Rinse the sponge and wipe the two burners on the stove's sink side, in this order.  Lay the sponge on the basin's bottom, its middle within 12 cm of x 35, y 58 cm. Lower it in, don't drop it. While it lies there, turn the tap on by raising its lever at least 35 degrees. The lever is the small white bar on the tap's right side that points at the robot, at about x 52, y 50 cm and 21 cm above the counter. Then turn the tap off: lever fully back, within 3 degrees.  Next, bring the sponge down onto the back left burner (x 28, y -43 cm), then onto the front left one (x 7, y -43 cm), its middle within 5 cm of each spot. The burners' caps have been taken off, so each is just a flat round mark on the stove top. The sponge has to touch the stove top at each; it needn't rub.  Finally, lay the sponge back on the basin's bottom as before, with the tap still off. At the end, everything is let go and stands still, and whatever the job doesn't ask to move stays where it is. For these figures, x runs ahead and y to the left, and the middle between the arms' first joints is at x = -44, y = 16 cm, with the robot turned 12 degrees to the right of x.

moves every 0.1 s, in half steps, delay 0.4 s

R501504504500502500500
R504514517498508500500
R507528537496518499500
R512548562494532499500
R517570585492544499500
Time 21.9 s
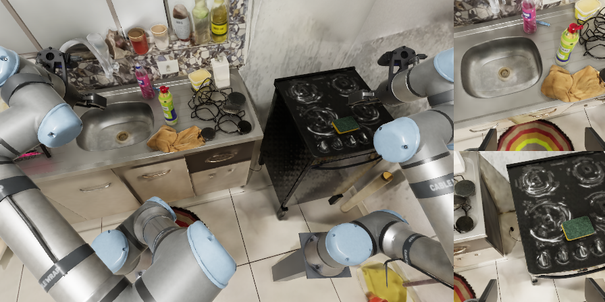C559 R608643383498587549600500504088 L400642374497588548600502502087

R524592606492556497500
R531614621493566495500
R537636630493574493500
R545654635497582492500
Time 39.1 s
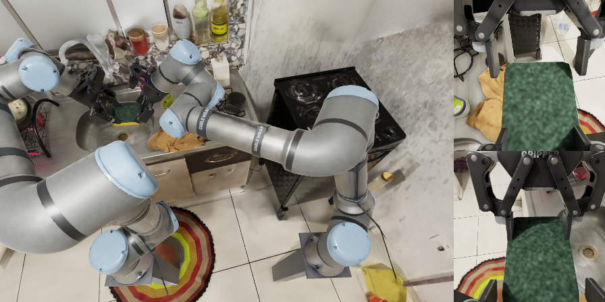C559 R423668391434575494491500600088 L411672390553585503507500400065

R510488499
R506494499
R502496498
hold
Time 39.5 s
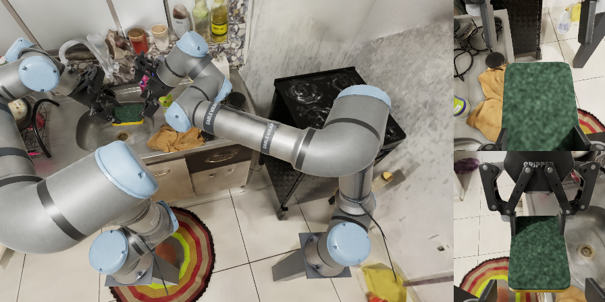C559 R427663392434575494491500600088 L411672390553585503507500400065

hold
hold
hold
hold
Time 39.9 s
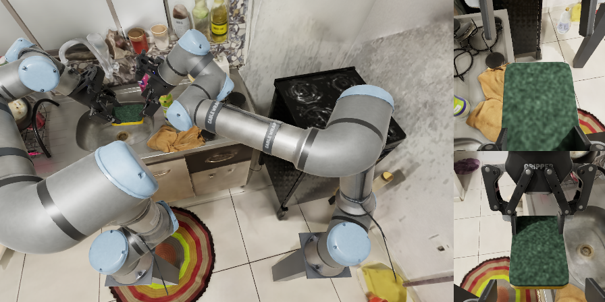C559 R429661392434575494491500600088 L411672390553585503507500400065

L496504503
L486514516500496500490
L469530536500492502490
L450550560500484502490
L431572584499478504490
L412596605499472506490
L395620621497466506490
L383644636497462506490
L374666645497458506490
L370686648499454506490
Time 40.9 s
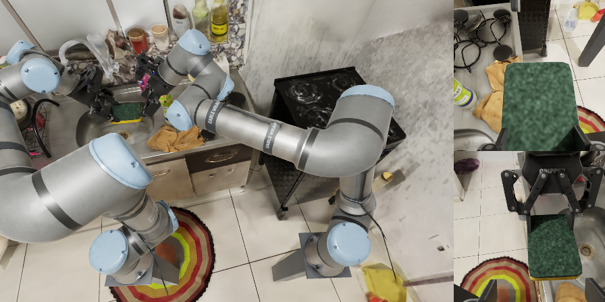C559 R429661392434575494491500600088 L405677397551585506513500401065

L398648614499464504490
L399660612499460504490
L399676608500458502490
L393702611500454502490
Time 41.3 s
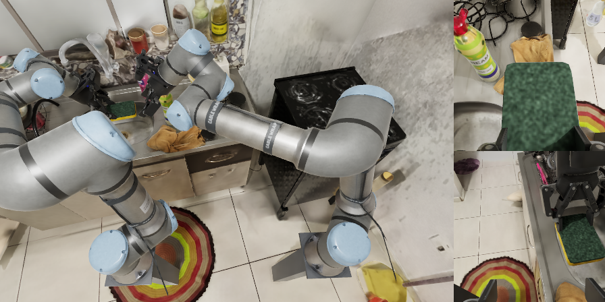C559 R429661392434575494491500600088 L392693413548587513527499404065

L416664586500462500490
L417678582502460500490
L421688576502458498490
L422708574502454498490
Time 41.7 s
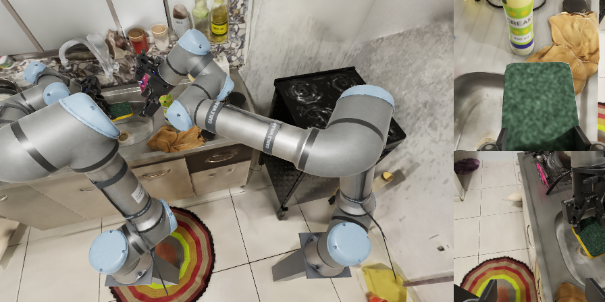C559 R429661392434575494491500600088 L380710425544588519541500409065

L426722569503452496490
L434724558504452497490
L444716545504454497490
L455702534505456495490
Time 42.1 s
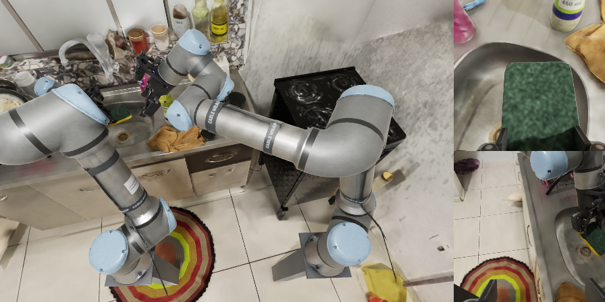C559 R429661392434575494491500600088 L368735438539588528558500419065

L467686522505460495490
L476664513505464495490
L483638506505470495490
L490610501503476496490
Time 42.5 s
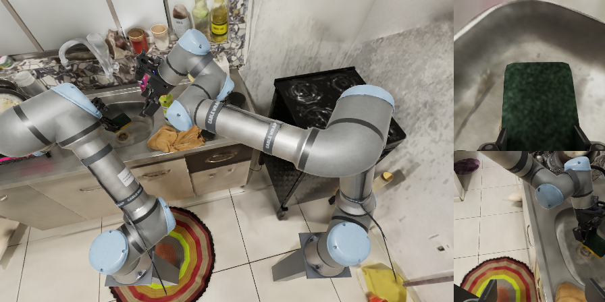C559 R429661392434575494491500600088 L359761446533587537573501432065

L494580499503484496490
L498552498502490498490
L500530498500494498490
L500516498
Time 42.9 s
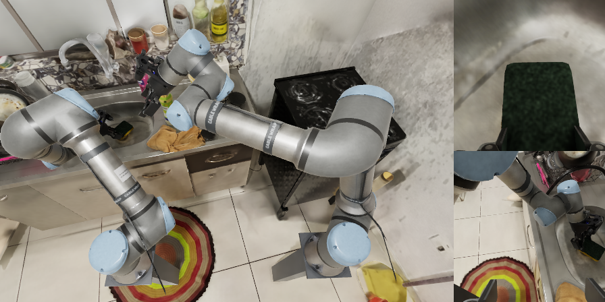C559 R428661392434575494491500600088 L356779448529586542582501443065

L500508498
L500504498
hold
L500504500
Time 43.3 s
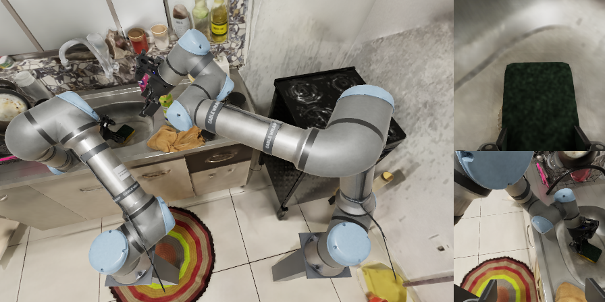C559 R428661392434575494491500600088 L355788448527585545585500448065

L500504500
L500506500
L500506500
L500506502
L500506502
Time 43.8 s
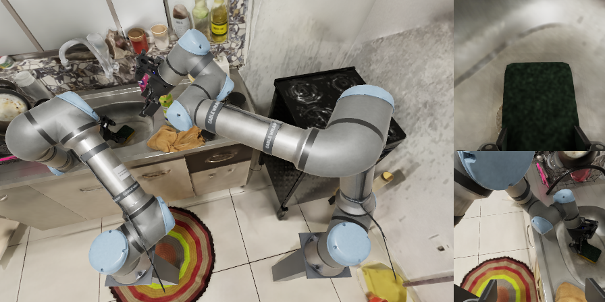C559 R428661392434575494491500600088 L355789448527585545586500449065

L500506502
L500506502
L500506500
L500506500
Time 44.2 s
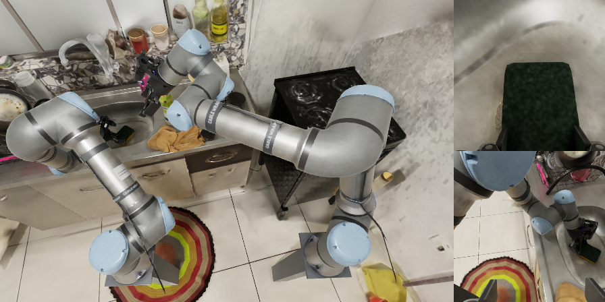C559 R428661392434575494491500600088 L355790448527585545586499449065

L500506500
L500506500
L500506502
L500506502
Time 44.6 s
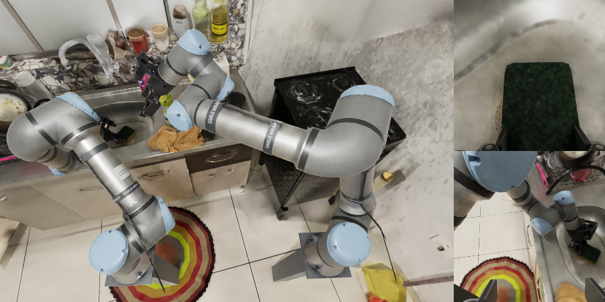C559 R428661392434575494491500600088 L355791448527585545586499449065

L500500500
L500500500
L500496498
L500496498
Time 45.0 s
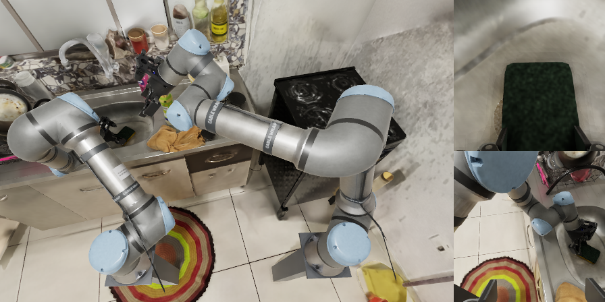C559 R428661392434575494491500600088 L355792448527585545586499449065

L500496498500500500522
L500496498500500500522
L500478498502500502522
L501460496504502503522
L499428496509504505516
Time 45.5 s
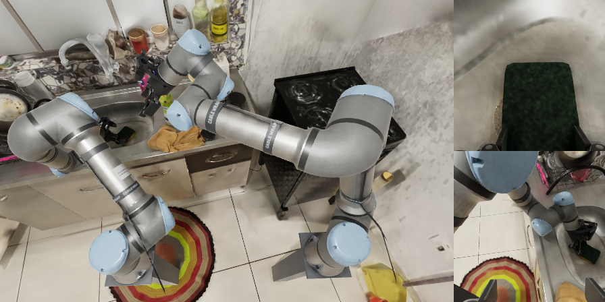C559 R428661392434575494491500600088 L355793448527585545586500449065

L498400498513506508500
L502370502521508513500
L503346506526510518500
L510328517533512523493
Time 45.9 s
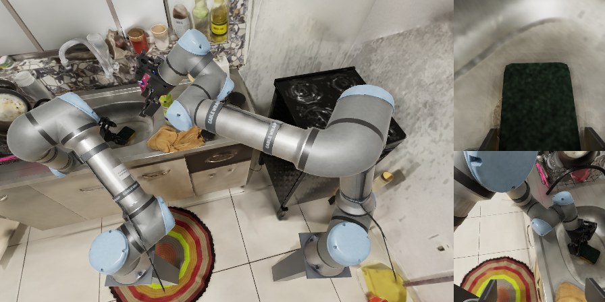C559 R428661392434575494491500600088 L355791448527585546586500449087

L517318526541512528493
L515356522533510523486
L520362531535510527486
L525366540536510531493
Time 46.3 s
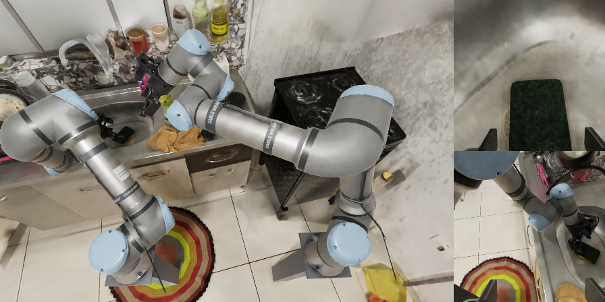C559 R428661392434575494491500600088 L355780448526583550585506447087

L530366550539510539486
L535364557543510544493
L536370561542508550487
L538374563542508552486
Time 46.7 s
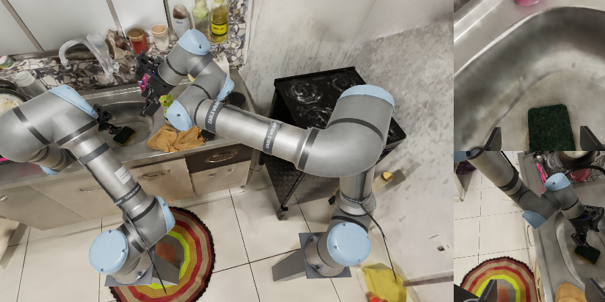C559 R428661392434575494491500600088 L357761450520577561581522445080

L538378563539504554486
L538380563537502555486
L536384561535500559485
L536386561530498560486
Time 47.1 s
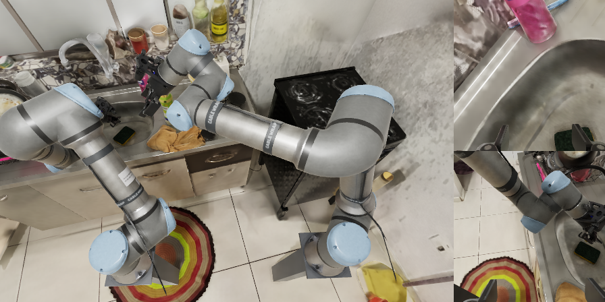C559 R428661392434575494491500600088 L360744457509567573572546448066

L534386561528496562486
L534388561524496564486
L533390559522494563486
L533394557518492563486
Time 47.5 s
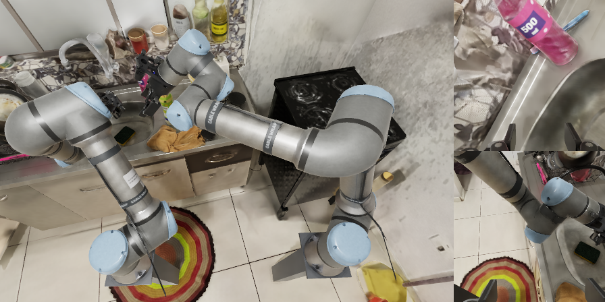C559 R428661392434575494491500600088 L364733464498558582560566455053

L530406550515490558492
L528416546511490554493
L523430537508490545500
L520440531505492537500
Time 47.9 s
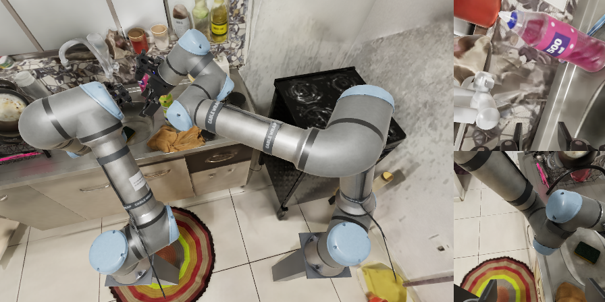C559 R428661392434575494491500600088 L368718472481544588539586465039

L516458520505494527500
L510472513502496516500
L507484507501498508500
L503490504
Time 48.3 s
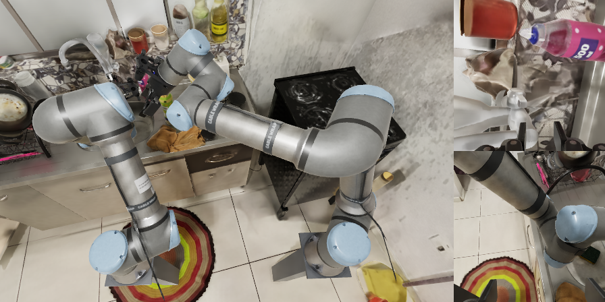C559 R428661392434575494491500600088 L371709477470535589521593471031

L502494502
L502496500
hold
hold
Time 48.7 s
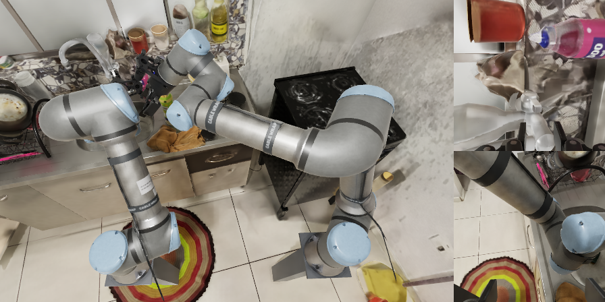C559 R428661392434575494491500600088 L373704480464530589512595473031

hold
hold
hold
hold
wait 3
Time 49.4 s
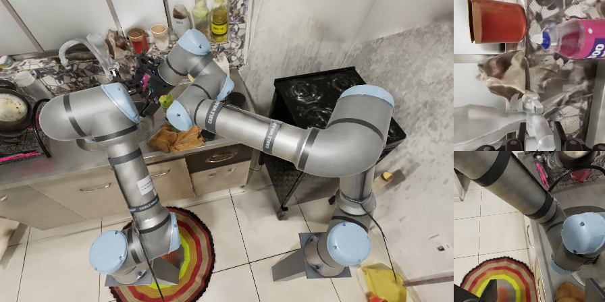C559 R428661392434575494491500600088 L373704480464530588512595472031

L496504512
L491508523
L488510533
L485516540
L484518544
L484518546500500502500
L485516540
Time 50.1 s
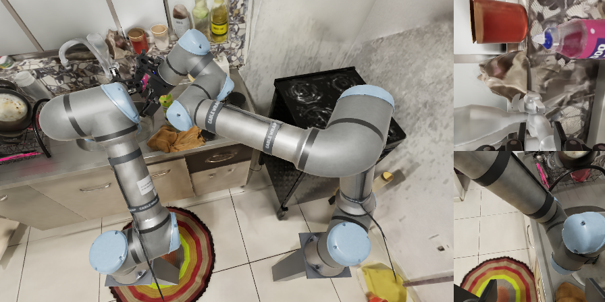C559 R428661392434575494491500600088 L373703480464530589511596473031

L485516540
L485516540
L484518542
L482520542
